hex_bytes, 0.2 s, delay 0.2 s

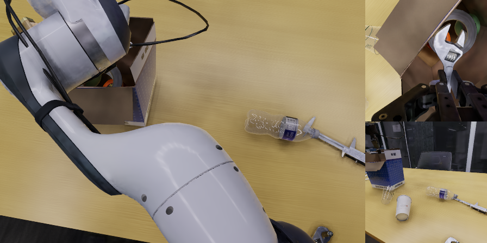R -176 689 391, 0 99 14, -59 -11 80, 14. Camera 989, 0 94 34, 100 0 0

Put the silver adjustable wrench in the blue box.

8158488567FD7FE80CFF2
